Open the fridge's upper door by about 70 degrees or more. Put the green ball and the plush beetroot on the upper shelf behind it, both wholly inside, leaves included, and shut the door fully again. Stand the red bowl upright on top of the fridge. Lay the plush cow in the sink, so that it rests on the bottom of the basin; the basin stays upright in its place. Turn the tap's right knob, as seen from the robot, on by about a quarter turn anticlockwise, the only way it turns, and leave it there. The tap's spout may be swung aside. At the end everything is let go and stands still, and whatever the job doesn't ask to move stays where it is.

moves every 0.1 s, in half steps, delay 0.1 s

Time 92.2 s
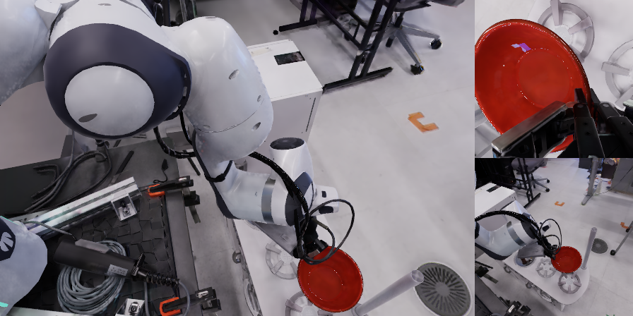C555 R541699313525590464443544570007e462548318

R484478503
R486484503
R490490501
R496498501
hold
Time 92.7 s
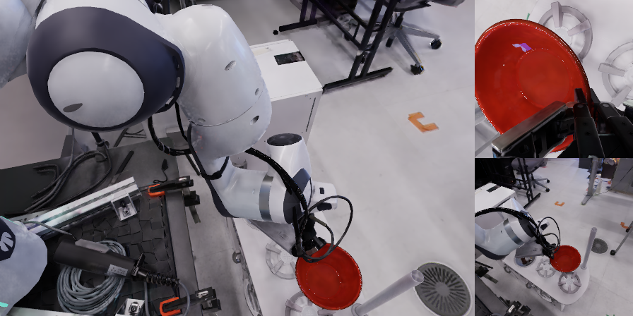C555 R539696314524591465442542569007e461545318

R503506501
R504506501
R504506501
R504506501
R504506501
R504506501
R504506501
R504506501
R504506501
R504506501
R506504500
R506502500
R506500500
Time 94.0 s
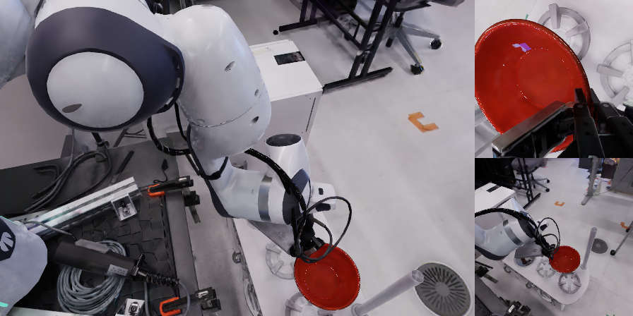C555 R539697314524591465442542570007e461545318

R504500501
hold
hold
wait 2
R511476513499496498493
R522452528501492497493
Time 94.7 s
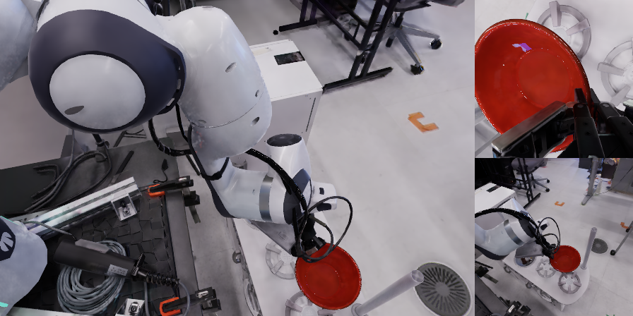C555 R540697314525591465442542570007e461544318

R534420562503478497493
R538392591501466497493
R535372613500456500493
R530364623499450503493
R521364622497446503493
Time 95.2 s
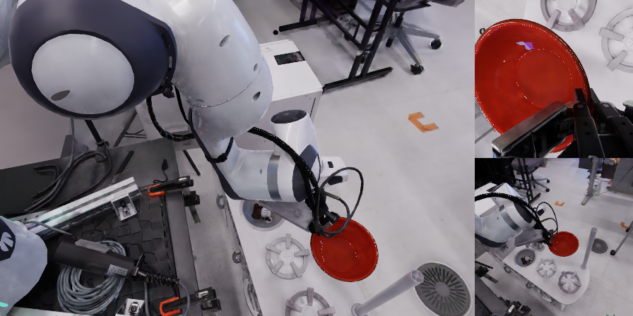C555 R549682331534590474432542559007e459538318

R515366617493444505493
R507370612493442505493
R504374609493442505493
R499374608493440505493
R497376607493438505493
